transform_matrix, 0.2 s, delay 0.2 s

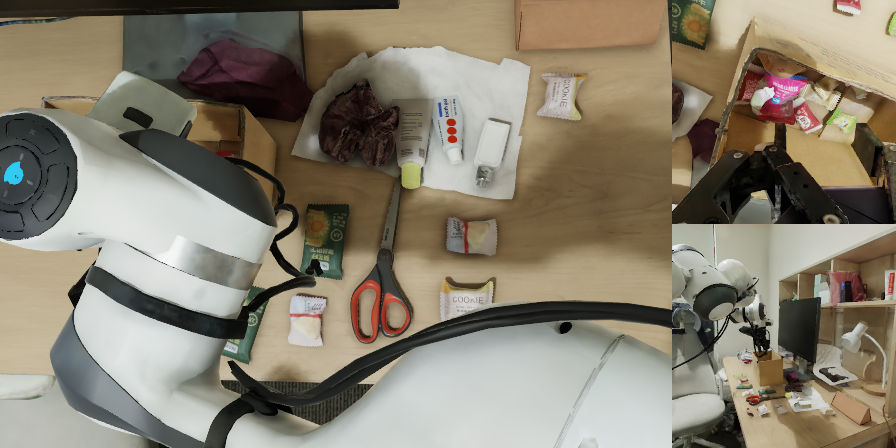R 660 385 190, 19 12 -97, -16 98 9, 54. Camera 469 132 868, 19 12 -97, -14 -98 -15
matrix: -0.967 -0.164 0.195 0.660 -0.142 0.982 0.123 0.385 -0.211 0.091 -0.973 0.190; gripper: 0.054

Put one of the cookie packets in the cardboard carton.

matrix: -0.889 -0.430 0.160 0.622 -0.418 0.902 0.106 0.326 -0.190 0.027 -0.981 0.193; gripper: 0.055
